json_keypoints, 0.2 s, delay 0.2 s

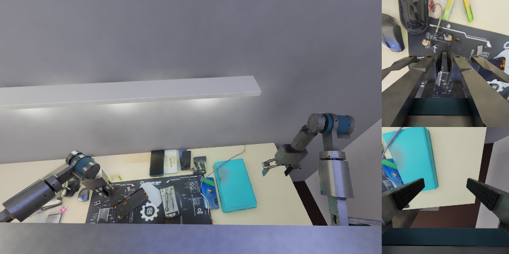R 414 -387 191, -1 -1 -100, 1 -100 1, 92. L 377 402 26, 0 0 -100, 31 -95 0, 10. Base. Camera 55 0 958, 64 -1 -77, 1 -100 2
{"right": {"points": [414.8, -385.6, 311.5, 413.5, -331.1, 190.8, 414.5, -443.3, 192.2]}, "left": {"points": [376.1, 402.5, 145.6, 381.2, 388.1, 25.7, 371.9, 416.5, 25.6]}, "base": [0.0, 0.0, 0.000]}

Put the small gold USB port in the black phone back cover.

{"right": {"points": [414.8, -385.7, 311.5, 413.4, -331.2, 190.7, 414.3, -443.4, 192.2]}, "left": {"points": [370.4, 382.5, 164.4, 376.3, 370.6, 44.5, 365.4, 392.5, 44.3]}}
